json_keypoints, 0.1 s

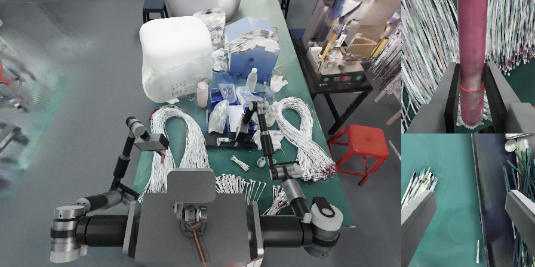R 594 -233 91, -13 16 -98, 96 -21 -16, 46. L 448 186 192, -4 -34 -94, -12 -93 34, 15. Camera -147 -21 1301, 55 0 -84, 1 -100 0
{"right": {"points": [608.8, -252.0, 208.1, 561.9, -225.6, 96.0, 625.2, -239.4, 85.5]}, "left": {"points": [453.4, 226.7, 304.7, 446.1, 169.9, 197.8, 450.2, 202.7, 185.9]}}

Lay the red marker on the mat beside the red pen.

{"right": {"points": [594.7, -271.9, 218.1, 543.3, -229.2, 113.5, 599.3, -253.7, 95.4]}, "left": {"points": [453.3, 226.6, 304.6, 446.2, 171.5, 197.1, 449.9, 201.0, 186.4]}}
